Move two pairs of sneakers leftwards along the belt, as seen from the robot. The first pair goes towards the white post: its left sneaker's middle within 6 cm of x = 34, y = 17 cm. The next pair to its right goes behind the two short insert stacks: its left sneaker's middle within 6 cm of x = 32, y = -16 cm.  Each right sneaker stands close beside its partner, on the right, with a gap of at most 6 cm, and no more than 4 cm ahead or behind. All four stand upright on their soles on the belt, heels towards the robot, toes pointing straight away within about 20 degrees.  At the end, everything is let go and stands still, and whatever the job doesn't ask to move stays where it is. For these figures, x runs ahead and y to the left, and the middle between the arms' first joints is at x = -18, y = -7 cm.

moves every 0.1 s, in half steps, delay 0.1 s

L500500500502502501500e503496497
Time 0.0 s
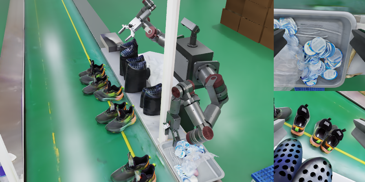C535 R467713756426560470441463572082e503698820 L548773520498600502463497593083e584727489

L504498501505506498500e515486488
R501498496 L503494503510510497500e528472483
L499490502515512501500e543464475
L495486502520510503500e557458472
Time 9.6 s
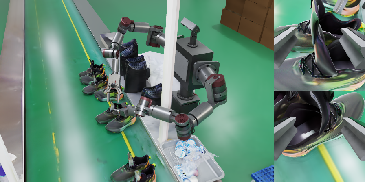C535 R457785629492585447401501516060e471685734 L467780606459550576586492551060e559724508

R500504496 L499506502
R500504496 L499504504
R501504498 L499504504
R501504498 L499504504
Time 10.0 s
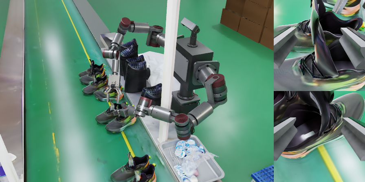C535 R456786629492585447401500516060e471686733 L466781606459550576586493551060e558724509

R501504498 L499504504
R501506498 L499504502
R499504497 L499504502
R499504497
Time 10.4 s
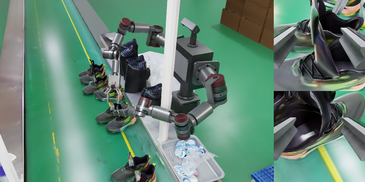C535 R456786628492585447401500516060e471686733 L466782607459550576586492551060e558725509

hold
hold
hold
hold
R500500500500500500460 L499500502502500501460
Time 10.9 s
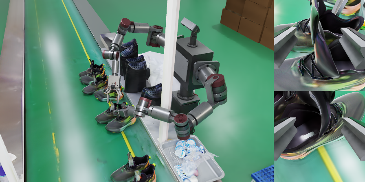C535 R456787628492585447401500516060e471687732 L466782607459550576586492551060e558725509

R500500500500500500460 L499500502500500500460
R500500500500500500460 L502502501500500500460
R500500500500500500472 L500500500500500500473
R500500500500500500483 L498500499500500500486
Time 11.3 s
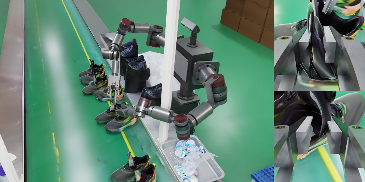C535 R456787628492585447401501516018e471687732 L466783607459550576585492551013e558725510

R502500501500500500483 L500498500500500500489
R500500500500500500483 L502500501500500500489
L498498499500500500489
R502488501 L500488500
R500476500 L500476500
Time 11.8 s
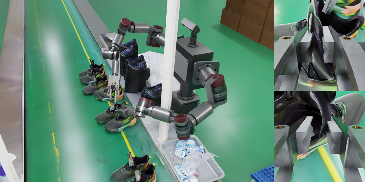C535 R456787628492585447401500516018e471686732 L466783607459550576586492551011e558725509

R498470499 L500470500
R500470500 L498470499
R498480499 L499480497
R499480497 L500480500
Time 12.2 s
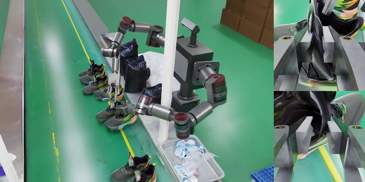C535 R457782628492585448401500515018e472684733 L467777608459550576586492551011e557722509

R500474500 L500474500
R500468500 L498470499
R499468497 L499470497
R499480497 L500480500
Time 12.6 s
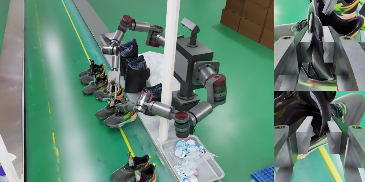C535 R457777628492585448401501515018e472681733 L467772608459550576586492551011e557719508

R500492500 L498492499
hold
hold
hold
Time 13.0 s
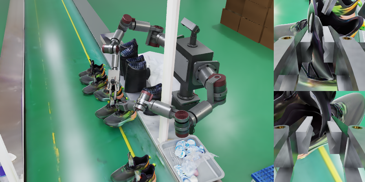C535 R457775628492585448401500515018e473680733 L467771608459550576586492551011e558718507

hold
R506500489 L506500489
R511500481 L510500478500504500490
R517500478 L510500472
R518500479 L512502474500502500490
R517500478 L512500474500504500490
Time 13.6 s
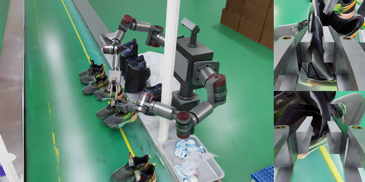C535 R459775625492585448401501516018e474680731 L468770603460550577587493549011e559719505

R517500477 L512500474503504499490
R517500477 L512502473500504500490
R512500485 L509502482
R512500485 L506500483501502498490
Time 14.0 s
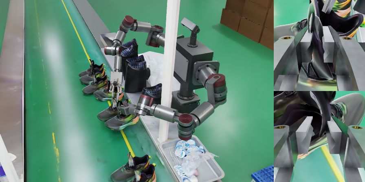C535 R462775621492585448401500515018e475680726 L471771598463550578588493546011e562720503

R513502481 L510500478
R518502479 L512500474500504500490
R518500479 L512502473
R517500478 L513502475501504498490
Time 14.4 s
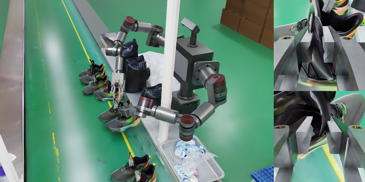C535 R465775617492585448401500516018e477681723 L473770594465550579590493544011e564720502

R517502478 L512500474
R519502477 L512500474500504500490
R512500485 L507500481
R512500485500502500490 L508500484
